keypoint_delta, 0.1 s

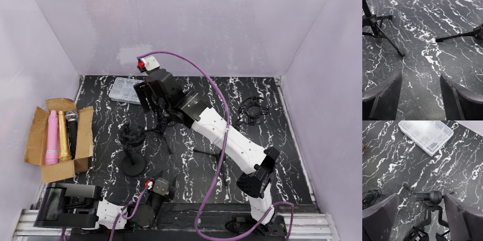R -99 580 460, -49 47 74, 83 0 56, 63. L -42 793 240, 38 3 92, 92 2 -38, 53. Camera 899, 1 85 53, 100 -1 0

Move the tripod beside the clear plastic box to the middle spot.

R503506508498507495507508500 L500500500496499502504500498
